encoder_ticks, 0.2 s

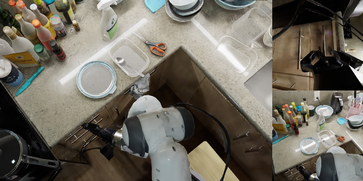R joints -33 56 15 -131 129 106 -95, 537 46 -86, 85 49 -20, 23 0 97, 39. Camera 221 -22 1258, 22 -17 -96, -62 -78 0
1675,2690,2214,557,3517,3252,967,39

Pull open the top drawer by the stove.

1686,2694,2227,559,3545,3266,958,39
